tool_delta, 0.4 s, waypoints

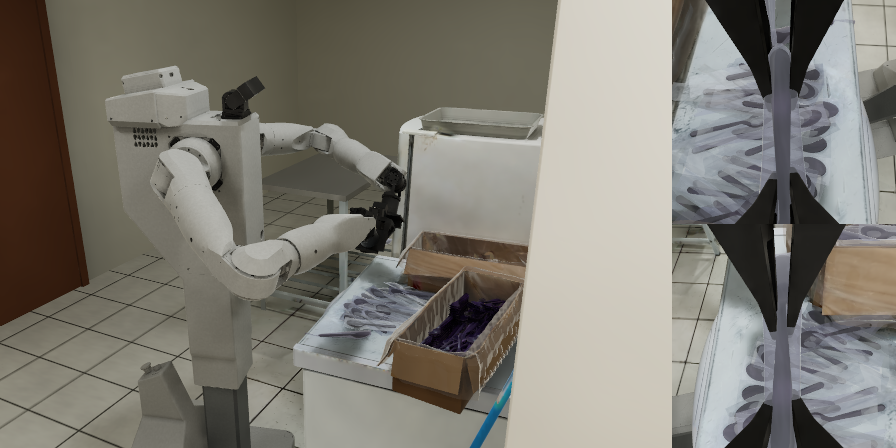R 122 703 1696, 27 67 69, 93 2 -38, 9. L 144 702 1751, -23 81 -54, -92 0 39, 7. Base. Head 6 55. Camera 917, 0 34 94, 100 0 0

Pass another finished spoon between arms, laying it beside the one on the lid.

R503501499500501499491 L500500500500500500516 B500500500 E500501
